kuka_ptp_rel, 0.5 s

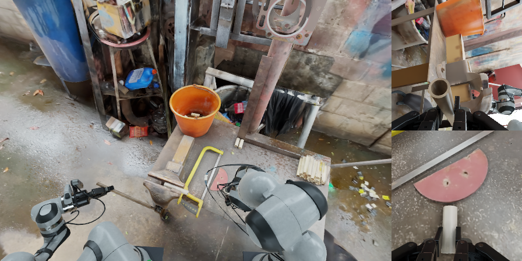R joints 78 12 -47 -158 146 160 -144, 346 -150 19, 41 30 -86, 55 -83 -3, 22. L joints -45 -76 120 -132 3 112 45, 326 474 93, 44 -89 -10, -17 -19 97, 19. Camera -90 42 1262, 57 1 -82, 5 -100 2

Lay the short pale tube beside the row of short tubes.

R: PTP_REL {A1 -0.32, A2 -12.28, A3 -3.71, A4 3.56, A5 0.79, A6 15.30, A7 -3.11}
R: GRIP(0.2)
L: PTP_REL {A1 10.74, A2 -1.43, A3 -18.06, A4 -12.68, A5 5.47, A6 -2.80, A7 15.12}
L: GRIP(0.3)
